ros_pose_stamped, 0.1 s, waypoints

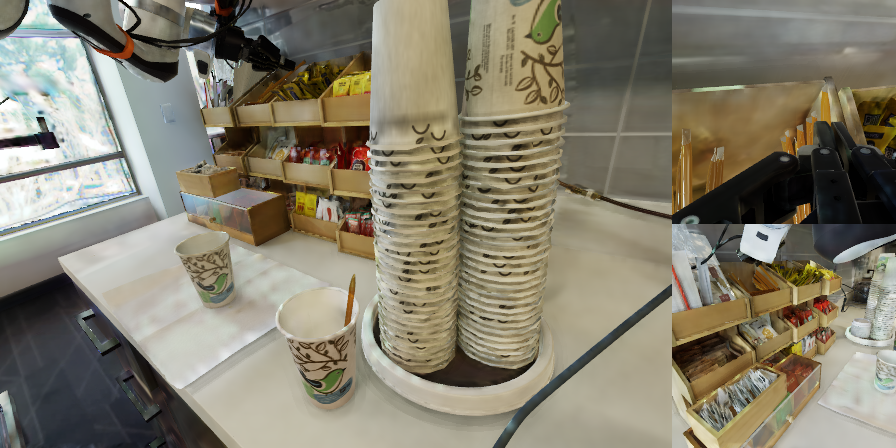R 790 138 387, 75 -51 -42, -41 -86 30, 6. Camera 203 -516 329, 66 64 -39, 65 -75 -12
pose: {position: {x: 0.7905, y: 0.1385, z: 0.3866}, orientation: {x: 0.834, y: -0.108, z: 0.483, w: 0.244}}
gripper: {position: 0.0059}

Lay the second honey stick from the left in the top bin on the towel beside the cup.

pose: {position: {x: 0.7887, y: 0.1375, z: 0.3873}, orientation: {x: 0.834, y: -0.105, z: 0.483, w: 0.245}}
gripper: {position: 0.0054}
